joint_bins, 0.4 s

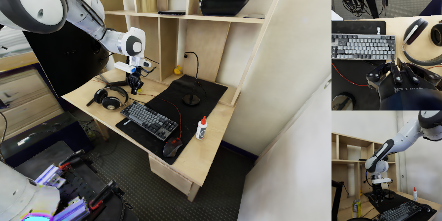R joints 7 39 8 -89 -1 112 15, 610 157 111, -28 2 -96, 5 100 0, 16. Camera 161 -418 555, 62 45 -65, 58 -81 -1

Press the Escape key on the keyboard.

121 85 127 90 128 136 121 202
